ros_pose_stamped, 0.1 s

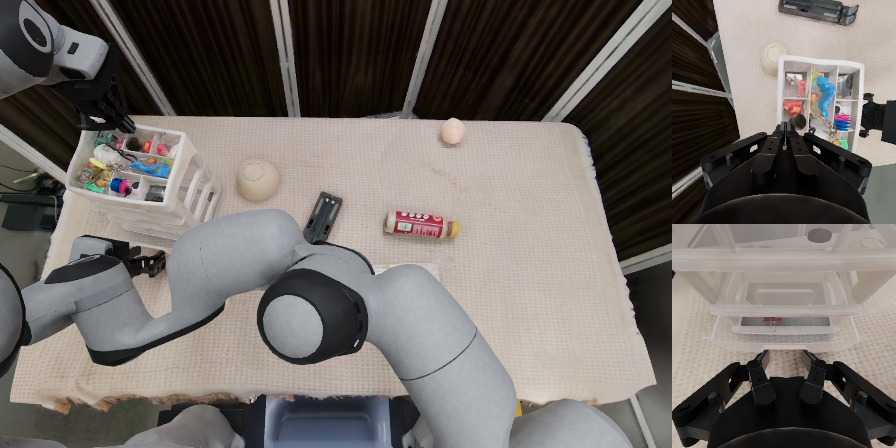R 394 410 28, 58 -12 -81, -20 -98 0, 53. L 588 378 256, 0 -14 -99, -98 19 -3, 1. Camera 141 -28 843, 37 -1 -93, -2 -100 0
right_pose: {position: {x: 0.3938, y: 0.4100, z: 0.0284}, orientation: {x: 0.946, y: -0.093, z: 0.310, w: 0.031}}
right_gripper: {position: 0.0533}
left_pose: {position: {x: 0.5878, y: 0.3784, z: 0.2555}, orientation: {x: 0.635, y: -0.770, z: 0.052, w: 0.044}}
left_gripper: {position: 0.0014}

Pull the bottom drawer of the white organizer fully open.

right_pose: {position: {x: 0.3686, y: 0.4078, z: 0.0304}, orientation: {x: 0.946, y: -0.094, z: 0.310, w: 0.031}}
right_gripper: {position: 0.0617}
left_pose: {position: {x: 0.5804, y: 0.3768, z: 0.2265}, orientation: {x: 0.631, y: -0.772, z: 0.047, w: 0.057}}
left_gripper: {position: 0.0000}
